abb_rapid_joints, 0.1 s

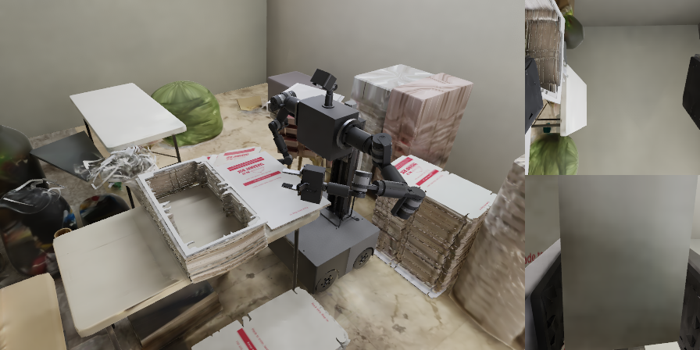R joints 86 -57 -10 62 -51 -106 -106, 191 -544 -154, 81 -55 -18, 14 -12 98, 33. L joints 13 26 -26 -93 -151 32 -27, 517 310 371, 58 -82 1, -1 0 100, 64. Camera 1260 1238 1198, -46 -68 -56, -83 56 0
T_ROB_R: MoveAbsJ [86.3,-57.3,-9.7,61.8,-50.8,-106.4,-105.9], vmax, fine, tool0;
T_ROB_R: g_MoveTo 33.1;
T_ROB_L: MoveAbsJ [13.4,25.6,-26.3,-92.6,-150.9,31.6,-26.8], vmax, fine, tool0;
T_ROB_L: g_MoveTo 63.9;

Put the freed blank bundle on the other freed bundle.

T_ROB_R: MoveAbsJ [86.5,-59.5,-10.4,57.8,-48.6,-101.5,-103.6], vmax, fine, tool0;
T_ROB_R: g_MoveTo 45.1;
T_ROB_L: g_MoveTo 63.5;
